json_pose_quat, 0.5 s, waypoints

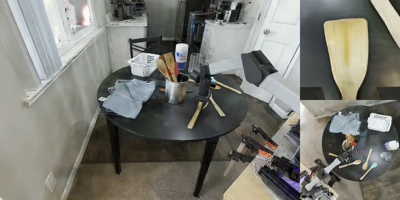R 507 -57 13, 4 -13 -99, -95 -32 0, 21. Camera 84 654 601, 65 -52 -56, -62 -79 1
{"arm": {"position": [0.507, -0.057, 0.013], "rotation": [0.039, 0.811, -0.581, 0.053], "gripper": 0.021}}

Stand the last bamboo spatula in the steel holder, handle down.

{"arm": {"position": [0.503, -0.058, 0.058], "rotation": [0.052, 0.819, -0.567, 0.069], "gripper": 0.000}}
